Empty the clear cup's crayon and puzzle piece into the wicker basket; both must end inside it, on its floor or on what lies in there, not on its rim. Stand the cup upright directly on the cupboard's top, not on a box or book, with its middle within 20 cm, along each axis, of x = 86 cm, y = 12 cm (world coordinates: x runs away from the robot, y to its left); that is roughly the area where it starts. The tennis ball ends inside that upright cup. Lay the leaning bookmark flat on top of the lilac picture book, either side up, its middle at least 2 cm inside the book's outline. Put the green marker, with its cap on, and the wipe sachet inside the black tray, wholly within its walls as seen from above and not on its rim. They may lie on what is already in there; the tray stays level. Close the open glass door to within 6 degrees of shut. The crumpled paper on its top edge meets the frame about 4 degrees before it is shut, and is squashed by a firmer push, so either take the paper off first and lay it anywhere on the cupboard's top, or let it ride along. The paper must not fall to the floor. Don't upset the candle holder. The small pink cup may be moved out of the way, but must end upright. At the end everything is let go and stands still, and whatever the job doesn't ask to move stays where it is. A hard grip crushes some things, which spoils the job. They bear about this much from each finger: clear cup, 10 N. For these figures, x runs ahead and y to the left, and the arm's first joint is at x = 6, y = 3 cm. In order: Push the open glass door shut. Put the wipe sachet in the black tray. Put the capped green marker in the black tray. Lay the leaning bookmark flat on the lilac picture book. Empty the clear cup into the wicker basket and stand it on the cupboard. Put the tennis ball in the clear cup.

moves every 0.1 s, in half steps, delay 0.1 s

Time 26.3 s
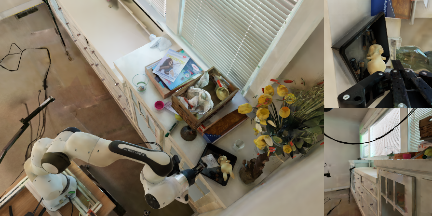C563 R554778312570550550538414533002e396739320

R551578518497496520498
R535578526500496517498
R526574529504496515498
R520568530505496514498
R517560528506496512498
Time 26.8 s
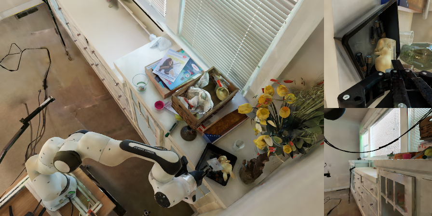C563 R560786311569556547542417537002e404746321

R515556526507496510498
R515554526507496510498
R514554525507496510498
R514554525506496509498
R514550525506496509498
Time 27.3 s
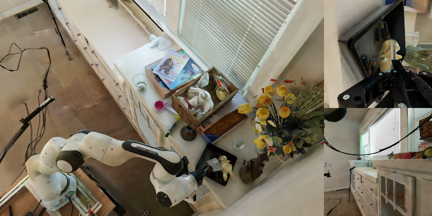C563 R561790312568556547544417536002e405748322

R512546524504494508498
R512546524504494508498
R512546524504494508514
R512544524504494508510
R512544524504494508509
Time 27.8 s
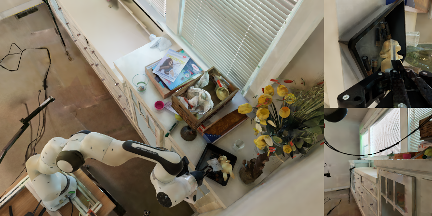C563 R562791312568556547544417535008e406749322

R510538520504496508500
R506522512504496505500
R502506507
R499494502
R496496502
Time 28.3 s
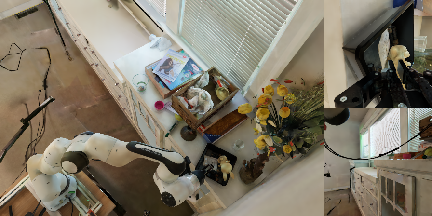C563 R563797315565557550545418536012e409752321

R496496502
R496496502
R496498502
R496498502
R496498502
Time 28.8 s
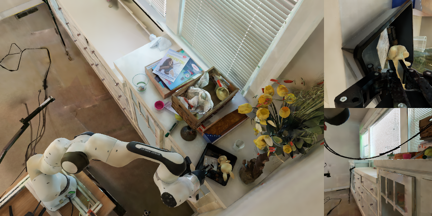C563 R563796315565557550545418535012e409752321

R496498502
R496498502
R497498500
R496498499
R496498499
R496498499
R496498499
R497500498
R497502498
R497502498
R497504498
R497504498
R497502498
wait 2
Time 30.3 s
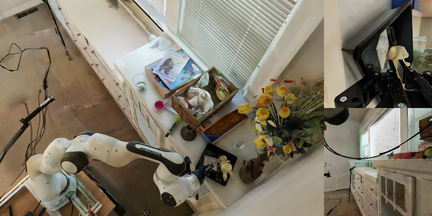C563 R563796315565557550546418535012e408751321

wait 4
R495496494
R488492489
R473482482497498500500
R460474477496496499500
R449462492488484496500
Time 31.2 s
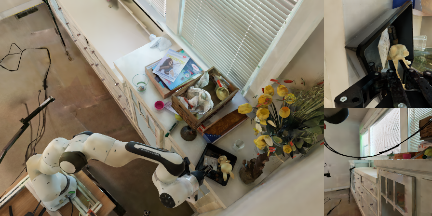C563 R561795313565559549546419536012e406749321

R441456508483472492500
R437454528477460490500
R434456538473454490500
R435464544471452488522
R436472549470450487522
